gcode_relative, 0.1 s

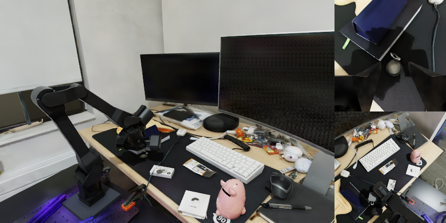R 280 14 51, 54 28 -80, 45 -89 -1, 51. Camera -295 -565 508, 75 56 -33, 58 -81 -5

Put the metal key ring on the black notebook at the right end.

G91 G1 X0.5 Y0.2 Z0.1 A-1.3 B2.2 C3.6 S50.6
